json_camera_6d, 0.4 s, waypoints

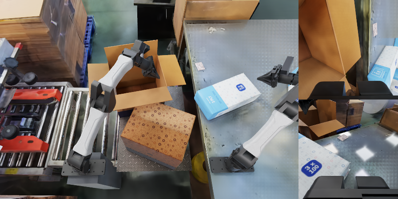R 604 -112 962, -71 -28 64, 58 -76 30, 0. L 50 -126 996, 72 22 66, 69 -33 -64, 0. Camera 1212, 0 -48 -88
{"right": {"position": [0.604, -0.112, 0.962], "rotation": [-0.406, -0.582, -0.705, 0.575, -0.762, 0.298], "gripper": 0.000}, "left": {"position": [0.050, -0.126, 0.996], "rotation": [-0.076, -0.917, 0.393, 0.694, -0.331, -0.640], "gripper": 0.000}}

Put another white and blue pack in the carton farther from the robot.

{"right": {"position": [0.604, -0.111, 0.963], "rotation": [-0.406, -0.582, -0.705, 0.575, -0.762, 0.298], "gripper": 0.000}, "left": {"position": [0.025, -0.101, 1.045], "rotation": [-0.190, -0.837, 0.513, 0.743, -0.464, -0.482], "gripper": 0.000}}
